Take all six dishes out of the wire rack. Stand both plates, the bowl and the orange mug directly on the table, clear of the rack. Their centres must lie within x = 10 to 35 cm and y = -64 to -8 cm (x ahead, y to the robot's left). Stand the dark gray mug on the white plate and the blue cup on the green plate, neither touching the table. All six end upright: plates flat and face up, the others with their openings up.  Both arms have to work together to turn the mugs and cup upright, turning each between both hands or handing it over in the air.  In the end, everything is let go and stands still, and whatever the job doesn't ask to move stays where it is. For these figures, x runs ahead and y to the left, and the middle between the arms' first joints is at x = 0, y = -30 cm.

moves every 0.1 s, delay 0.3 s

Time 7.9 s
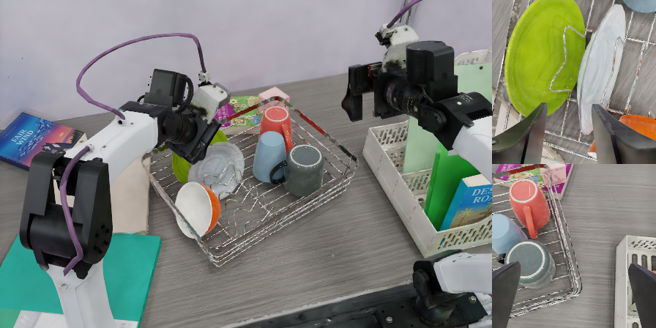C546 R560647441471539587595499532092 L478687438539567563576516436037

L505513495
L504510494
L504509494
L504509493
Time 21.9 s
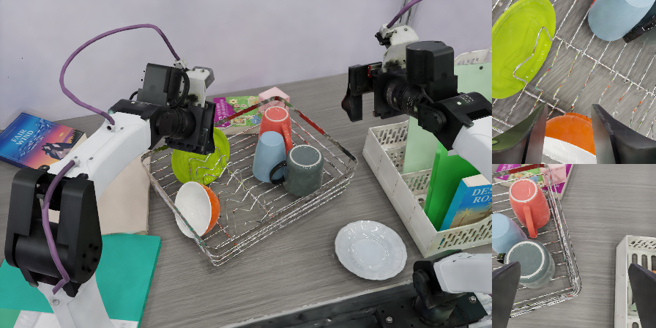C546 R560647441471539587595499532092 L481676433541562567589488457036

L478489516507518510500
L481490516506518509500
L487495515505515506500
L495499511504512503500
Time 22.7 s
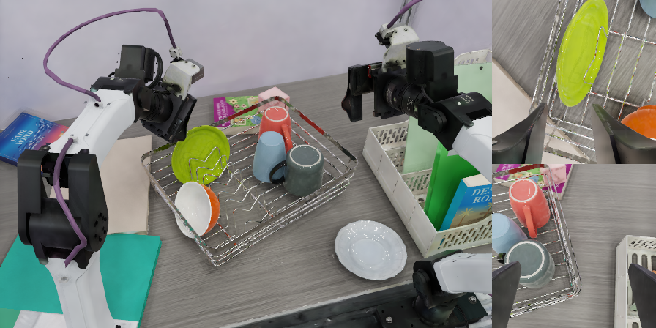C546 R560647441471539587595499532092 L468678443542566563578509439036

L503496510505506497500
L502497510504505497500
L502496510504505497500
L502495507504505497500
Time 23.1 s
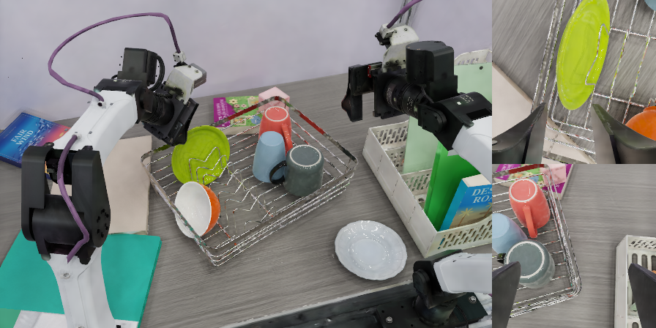C546 R560647441471539587595499532092 L468681444542567561576510436036

L502492506504504497500
L502489505504504496500
L502489504504504496500
L502490503503504496500
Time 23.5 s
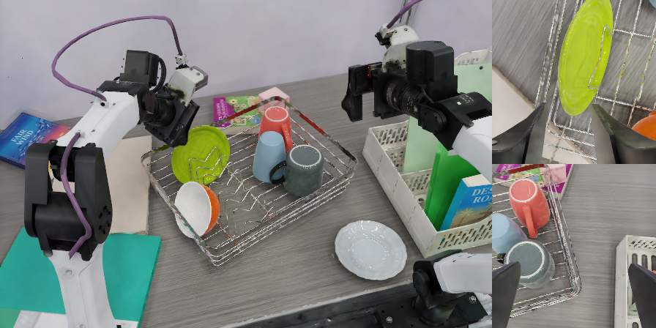C546 R560647441471539587595499532092 L468683446542567561575511435036

L502490503503504496500
L502491503503503497500
L502491503503503498500
L503492502502502498500
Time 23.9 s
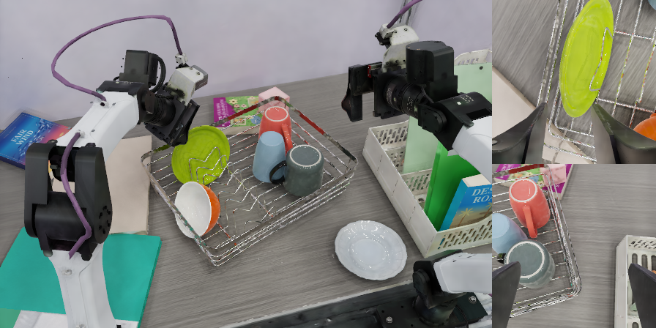C546 R560647441471539587595499532092 L468682446544566561575511435036

L502493502
L500494502
L499496501
hold
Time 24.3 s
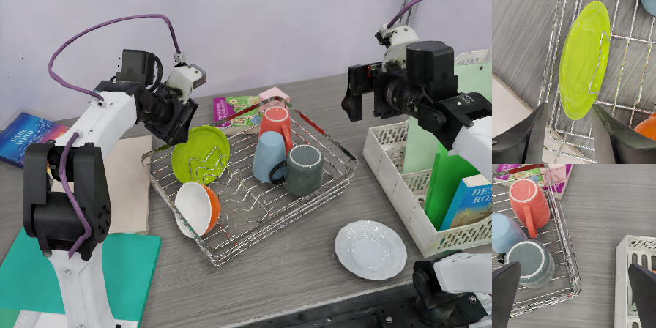C546 R560647441471539587595499532092 L469681447547564561573510433036

hold
hold
L499505501
L499510504500501501500
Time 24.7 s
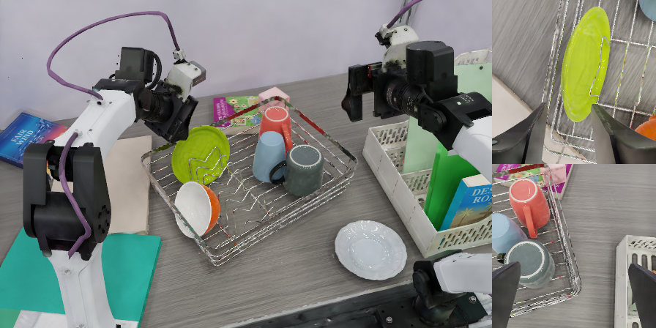C546 R560647441471539587595499532092 L469680447548563561573510433036

L500514506
L501518507
L503523507
L504525507
L504525505
L504524502
L504524500497500500500
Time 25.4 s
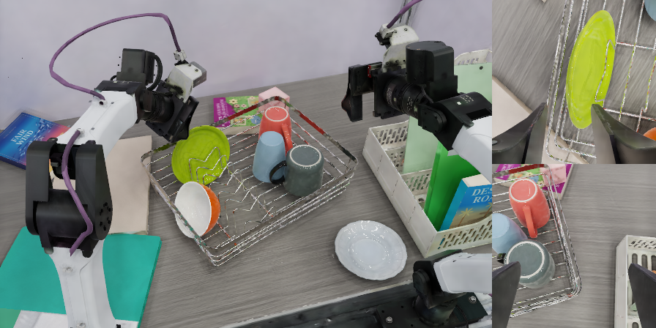C546 R560647441471539587595499532092 L469682450548562562573512433036

L504523500497500500500
L504523500497500500500
L504525500496500500500
L504525500496500501500
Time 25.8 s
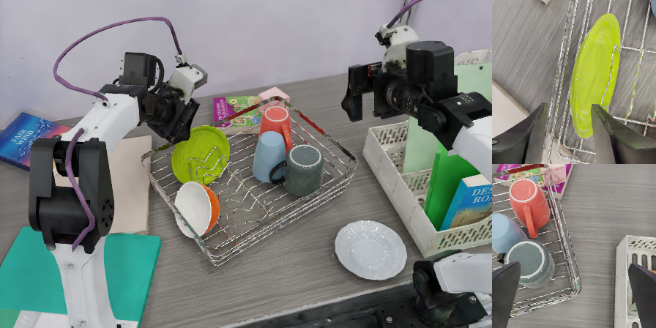C546 R560647441471539587595499532092 L469685452548561563573512433036

L504523498496500501500
L504519497497500500500
L503516496497500500500
L503515496497500500500
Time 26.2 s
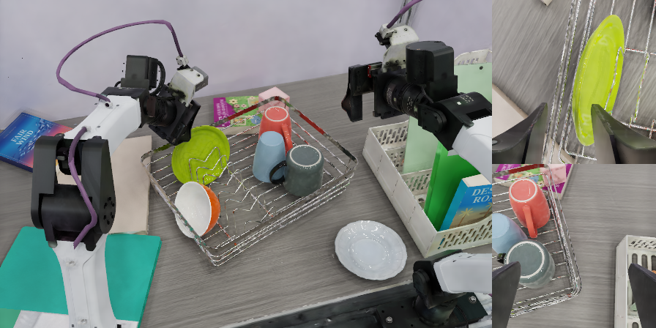C546 R560648441471539587595499532092 L470688453548562563573512433036

L503515495496500501500
L503515495496500501500
L503514495496500500500
L503512495497500500500
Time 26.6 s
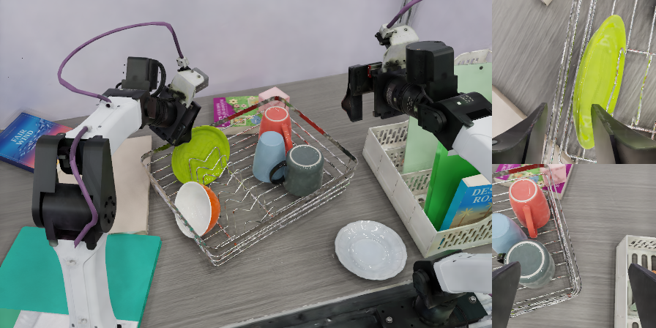C546 R560648441471539587595499532092 L470688454548561563573512433036

L503507497
L503501499
L502498501
L500497502
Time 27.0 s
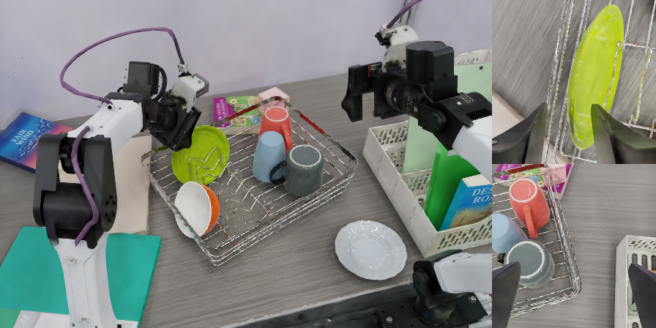C546 R560648441471539587595499532092 L470692452548564561573510432036

L499497501
L499498501
L499498501
L499498501
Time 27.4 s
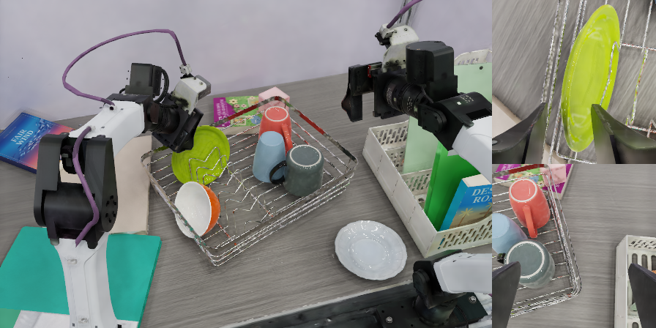C546 R560648441471539587595499532092 L471692452548564561573510432036

L499498501
L499498501
L499498501
L499498501
L500498501
L500498501
L500498501501500500464
L500498501500500500464
L500498501500500500477
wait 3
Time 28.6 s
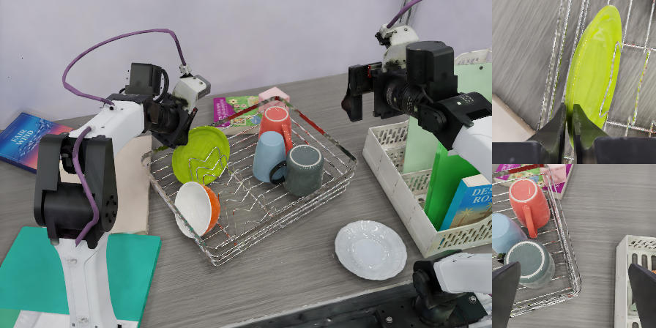C546 R560648441471539587595499532092 L470692452547563561573510433005

L499490501501500499497
L497482503
L492467504506497492497
L488455505510495486497
L485446504514493480497
L482433504518492476497
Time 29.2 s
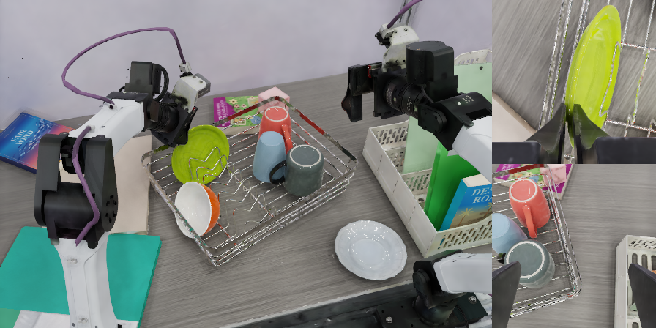C546 R560648441471539587595499532092 L470690453547563561573510433005

L482420504521490473497
L488427505519492479497
L491427505520493479497
L503438493515493480497
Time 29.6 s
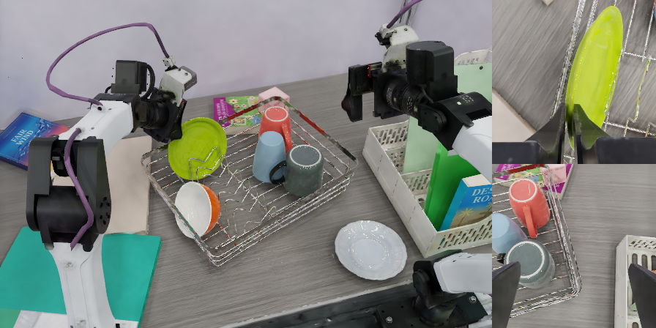C546 R560648441471539587595499532092 L467685453551555566578503438005

L511447479511492478497
L520453467505491479497
L524455463503490481497
L527458465502491483497
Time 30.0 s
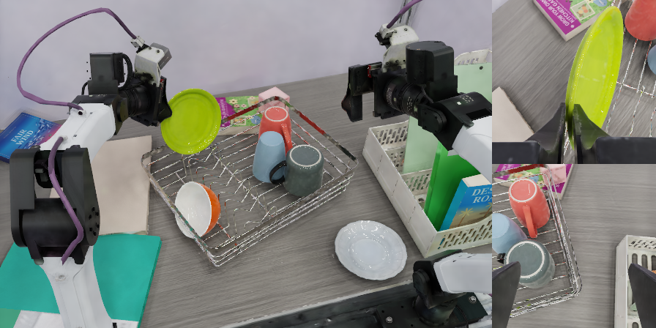C546 R560648441471539587595499532092 L463672454551539577585494447005

L528468464500490484497
L525478463497488484497
L521483465496487485497
L521487464496487485497
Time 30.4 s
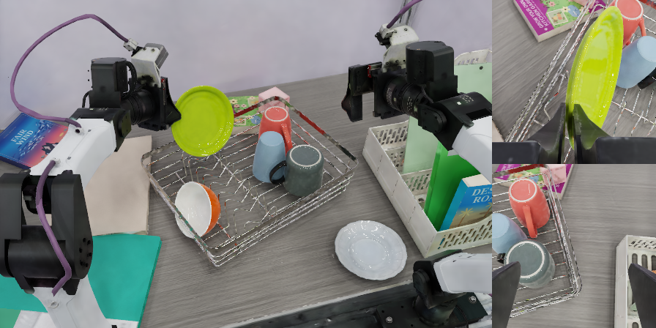C546 R560648441471539587595499532092 L471664444550533580587479455005

L520489464496487485497
L519493464495487486497
L520496464495486485497
L519499464494486485497
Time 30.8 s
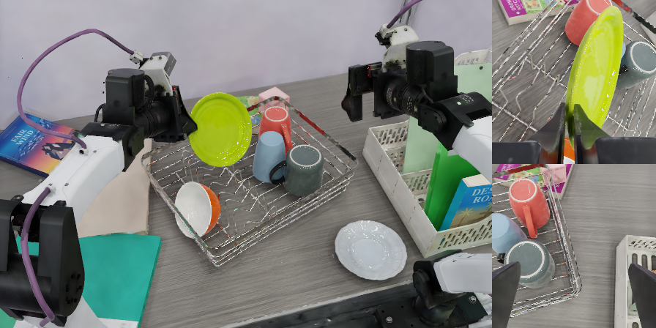C546 R560648441471539587595499532092 L480663431546534582587463466005

L518502465494486485497
L517503466494485485497
L517504467494485484497
L517505467494485484497
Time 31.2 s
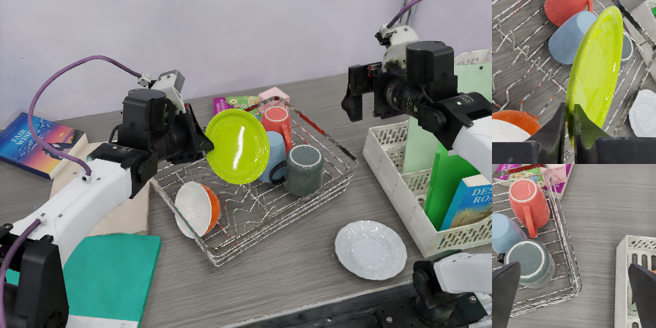C546 R560648441471539587595499532092 L488665420543537582585453476005

L516506467494484484497
L516507468494484484497
L516508469494483484497
L508503481497486487497
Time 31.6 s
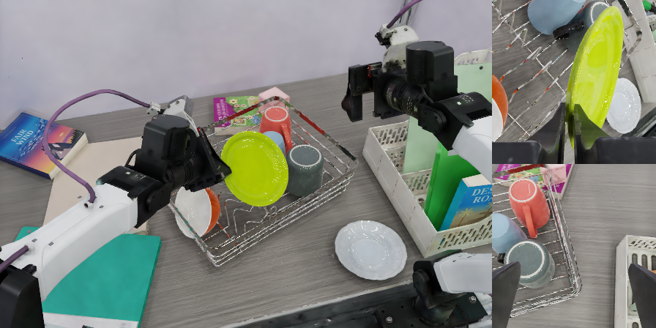C546 R560648441471539587595499532092 L497669407540542581580441491005

L507503482497485487497
L507504481497484486497
L512507474495483484497
L509503480497487487497
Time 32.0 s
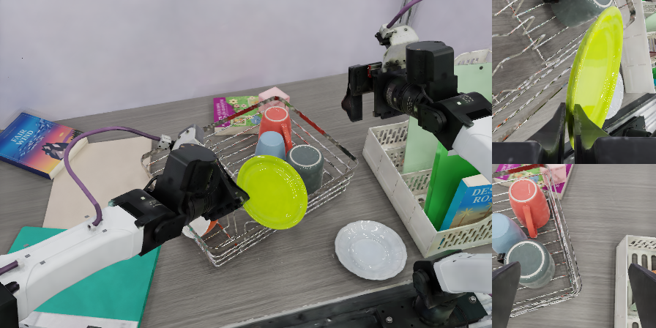C546 R560648441471539587595499532092 L504673397538546580575434501005

L508504482496486486497
L507505483496484486497
L511509476495483485497
L509508480496487488497
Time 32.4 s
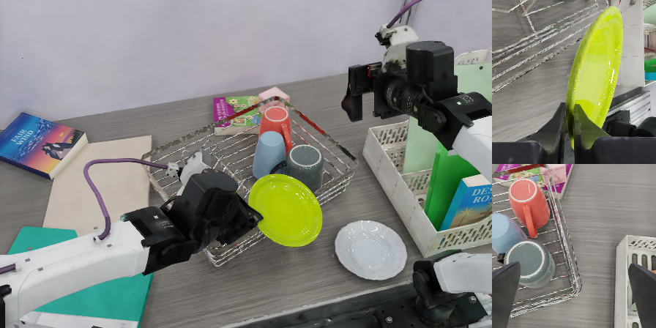C546 R560648441471539587595499532092 L510677389537548580569429512005

L507510483496485488497
L507514484495483488497
L511519478493482487497
L514527474492484487497
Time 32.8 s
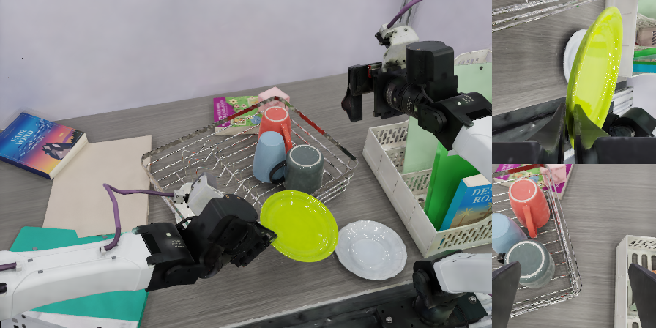C546 R560648441471539587595499532092 L516679380537550579560423521005

L510531480493482487497
L502525492496483490497
L496530502499485492497
L494532510501487492497
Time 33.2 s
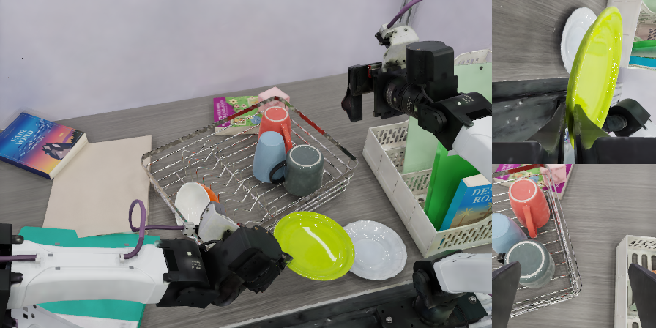C546 R560648441471539587595499532092 L522684370535554577550420533005

L493525512503489493497
L495528514504492494497
L497524517505493493497
L498521518506494493497
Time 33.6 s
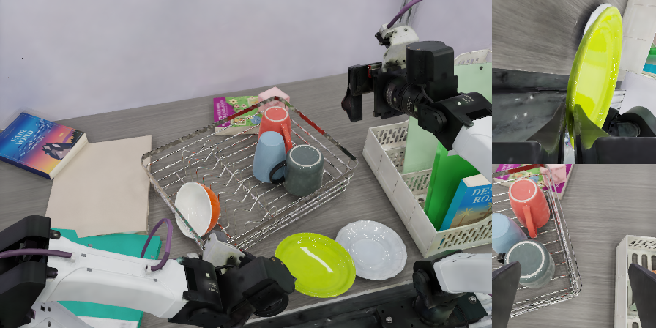C546 R560648441471539587595499532092 L523696367530558576545421543005

L496522518505495495497
L497516517506495494497
L499513516506496494497
L499512513505497495497
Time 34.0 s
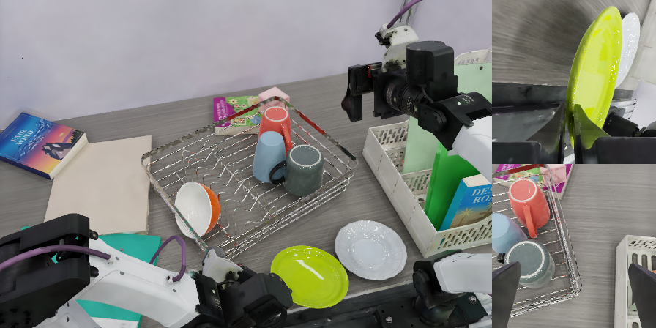C546 R560648441471539587595499532092 L522707368528559576543422544005

L497509512505498496497
L497502511504498496497
L497501509504498496497
L497502508504498497497
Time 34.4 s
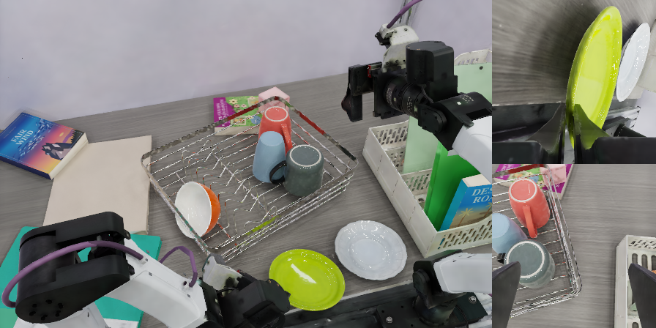C546 R560648441471539587595499532092 L522714371528557577541420544005

L495506507504498498497
L493507506503498499497
L493506506503497499497
L493505506503497498497
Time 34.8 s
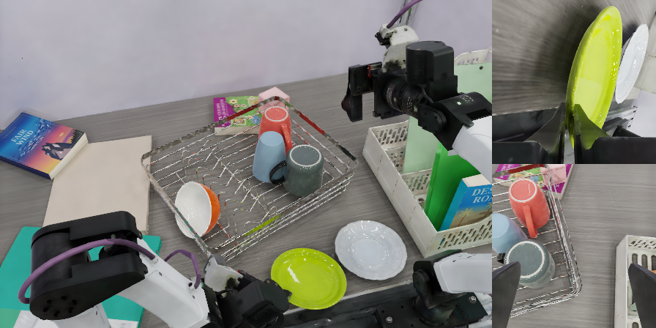C546 R560648441471539587595499532092 L523716372530556577539419543005

L492504506503497499497
L490503505503497500497
L489503505503497501497
L489503505502497501497
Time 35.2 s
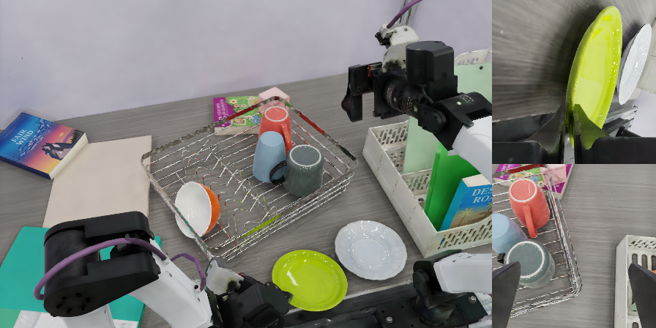C546 R560648441471539587595499532092 L524717372531555578538418543005

L489503505502497501497
L489502505502497501497
L489502504502498501497
L491502504502498502497
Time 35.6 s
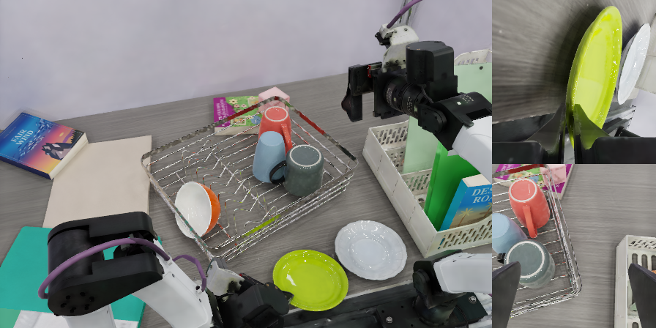C546 R560648441471539587595499532092 L524717372531555578537418543005

L493501503502498502497
L495501503502499503497
L497501502
L498501501
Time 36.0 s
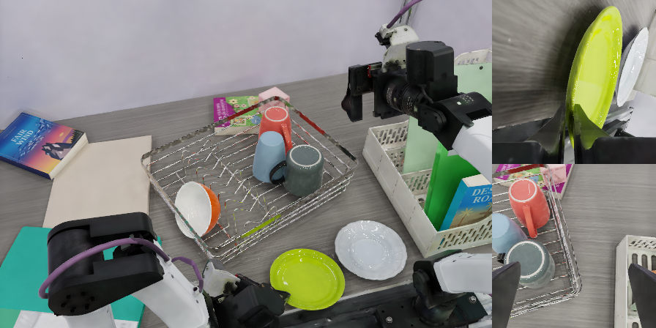C546 R560648441471539587595499532092 L522718373531554579536417543005

hold
hold
hold
hold
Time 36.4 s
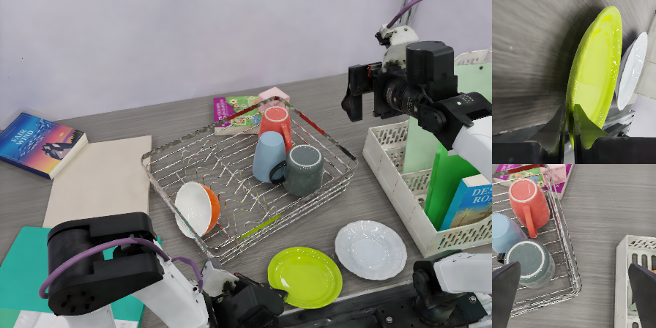C546 R560648441471539587595499532092 L521718373529553580537417542005

R487508503497497498500 L500501499499500500517
R475517506494494497500 L500501499499500500517
R467522508492492495500 L500501499499500500515
R464522511492493495500 L494499494
R465517512493494495500 L488498490
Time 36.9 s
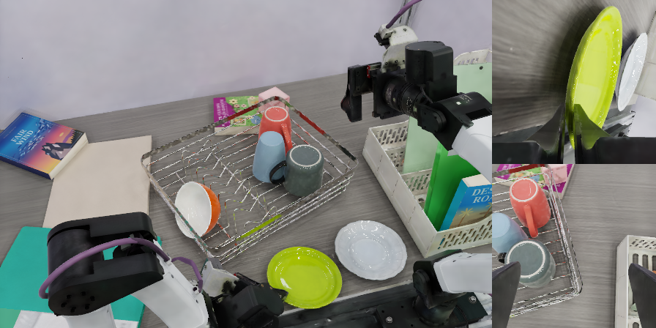C546 R557649440468541585593499535092 L521718373529553580538417541019

R466507512496494496500 L483496487
R466502512497494497490 L484486487
R466506513495494497490 L489478487
R466509512494494496492 L490476488
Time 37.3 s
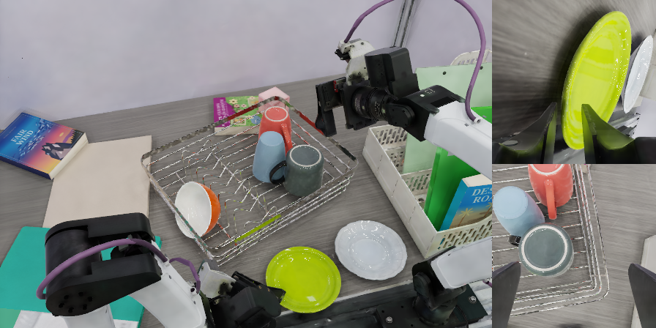C546 R546661443464555576590497544092 L518719373527554580539418542020

R466511512494494496500 L492470490
R466512510493493496500 L493467492
R466512509493493496500 L496461494498501503500
R475506506495494497500 L500467495
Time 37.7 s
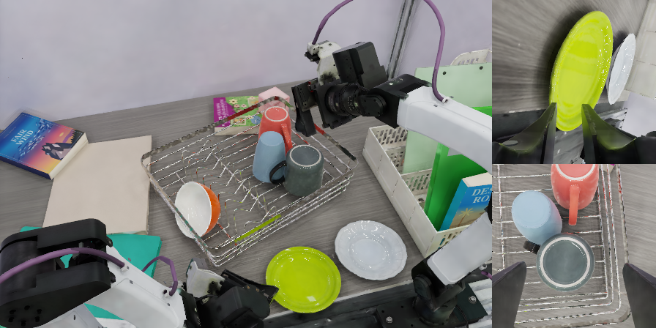C546 R533668447461563568585497552083 L515710370529551581535416541020

R473508505494494497500 L498468497498501503500
R471509505493493497500 L494470498498501505500
R465511508493491496500 L495463500498501504500
R474509504494493497500 L491458508498501503500
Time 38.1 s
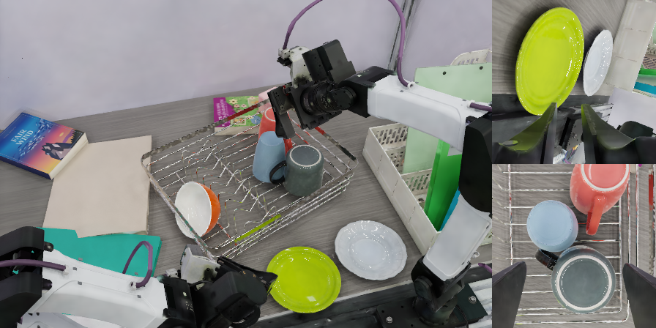C546 R525673449461569561583497556083 L514699370529551581534415541020

R487504499496495498500 L485461515497501505500
R496495497 L481472516496502507500
R498489500 L480478517495504508535
R497488501 L481482517495506508535
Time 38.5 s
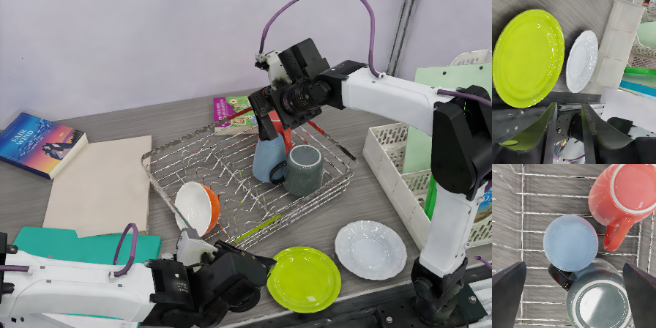C546 R517679451460574554579498561083 L513687372527551582534416541020

R497488501 L480482522495506507525
R498490501 L489485513496507504500
R499495500 L490486513496509504500
L490487515496509503500
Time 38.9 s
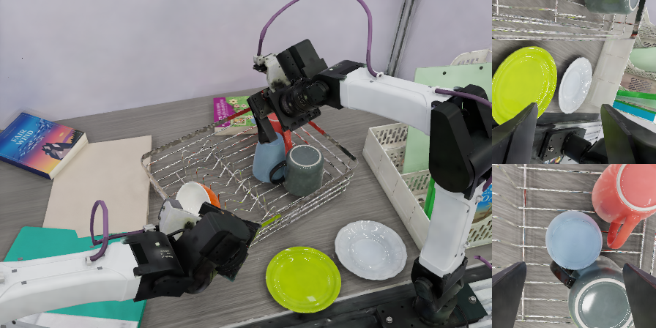C546 R516678451460575553578498562083 L503680383518555582538420546054

L485484523496508503500
L483485529497507503500
L486491528497509504500
L488498527496510504500
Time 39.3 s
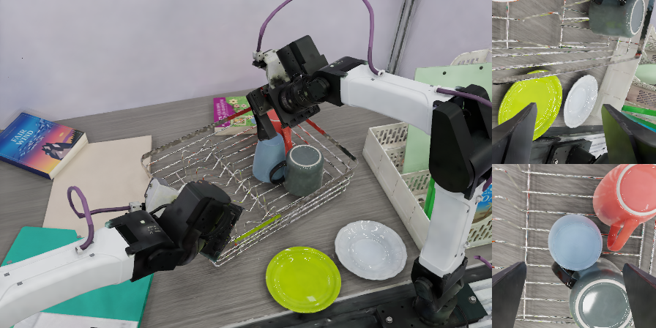C546 R516677451459575552578498563083 L495678391514559580541423549054

L488502528497509504500
L489502530498509503500
L491501531500509502500
L498496526502509499500
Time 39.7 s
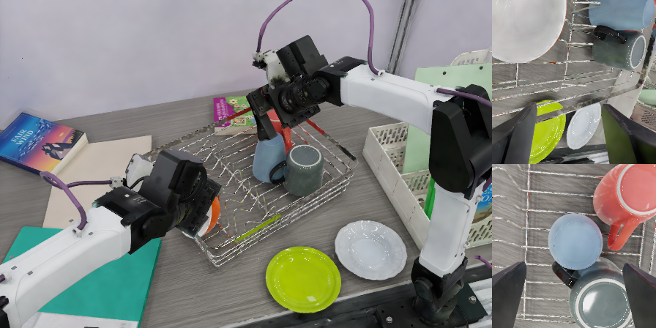C546 R516677451459575552578498563083 L485679401508564577546429554054

L502492524503509498500
L504489522504508498500
L503489523505507498500
L503490522505506498500
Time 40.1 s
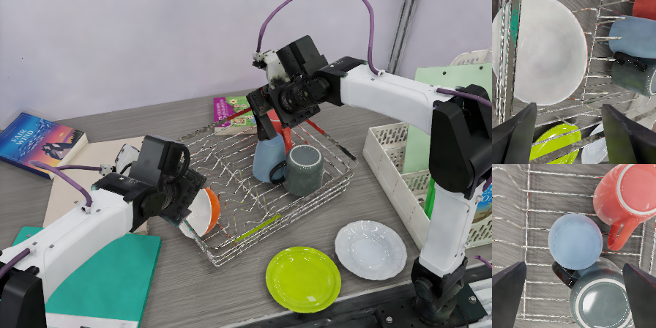C546 R516677451459575552578498563083 L478684407506568573550435557054

L504490519504506497500
L506489517504506497500
L506487517505506496500
L507487516505505496500
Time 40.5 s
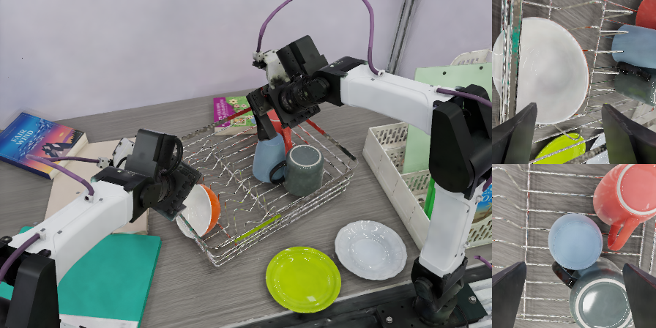C546 R516677451459575552578498563083 L475687412505569572553437557054

L506488516505505496500
L506488516505505497500
L508487514505505497500
L510485512505505496500
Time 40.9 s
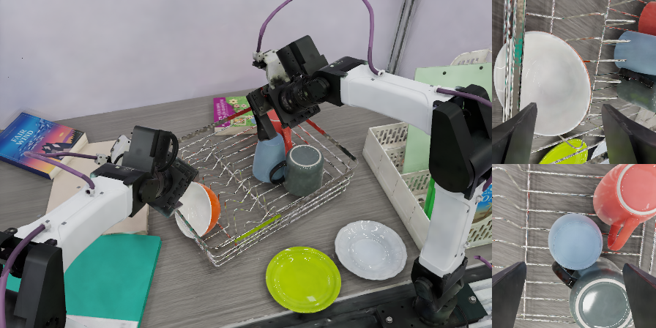C546 R516677451459575552578498563083 L474687414505569572553437557054

L511484510505505496500
L511484510505504496500
L510485509505504496500
L510486509505504496500
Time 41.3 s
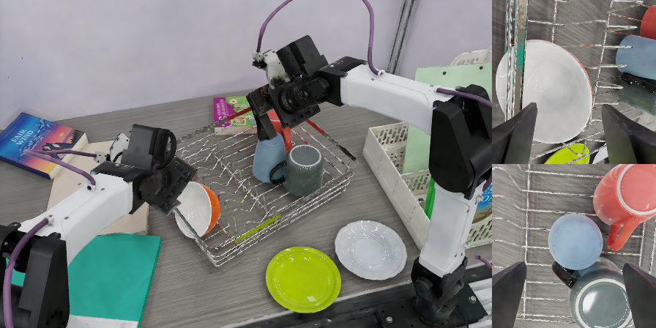C546 R516677451459575552578498563083 L473688415505569572554438557054

L509487508504504496500
L507491506503503497500
L504496503
hold
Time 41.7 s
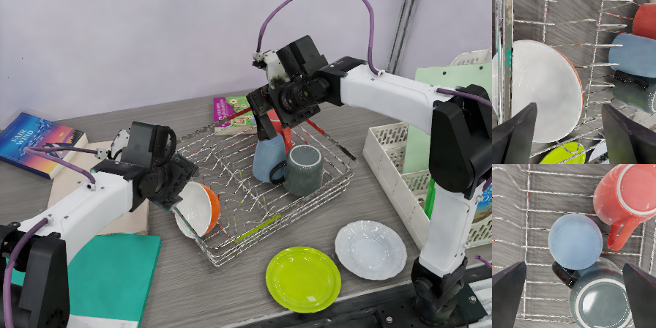C546 R516677451459575552578498563083 L474686417507568573554435554054

L500502499
L499502499
L498502499
L498503499
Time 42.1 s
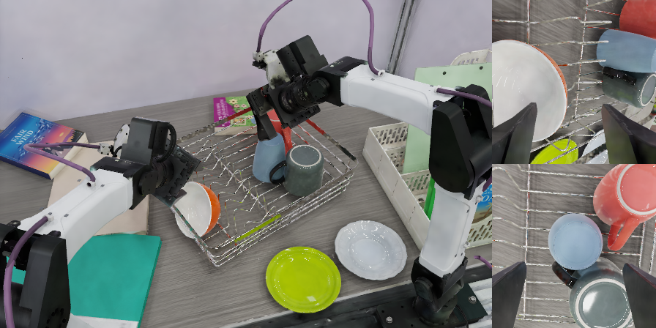C546 R516677451459575552578498563083 L476683418511565575553433551054

L499502499
L499503498
L499502498
L499502498
L499503498
R499504501 L501512500499498500500
R498509502500499500500 L503522502499496500500
R496519504 L505524503499496500500
R495530505 L506522504499496500500
R496541505 L510513506
R496546505497499498500 L511508508502498499500
R495547505497499497500 L511508507
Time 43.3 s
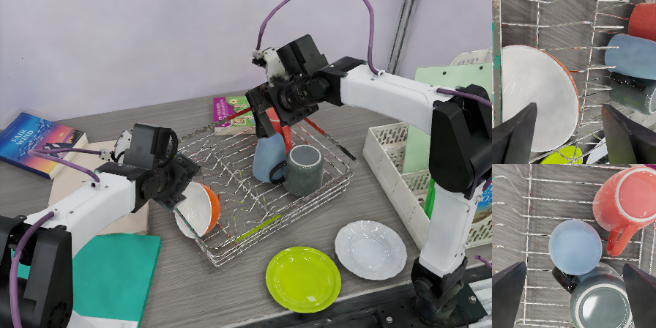C546 R515677452458573554578498563083 L475689419508567574553434554054

R496540504497499497500 L508507505
R497535502497498497500 L508505504
R498532502497499497500 L507503503
R499533501496499497500 L507503503
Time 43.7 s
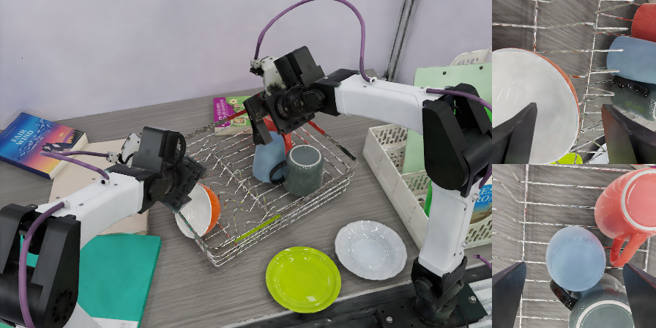C546 R513683454457572555578498563083 L478692421508567574553434554054

R500535499495499497500 L507503503
R501537498495499496500 L507502503
R501536497495499496500 L507501503
R500535498495499496500 L507500503
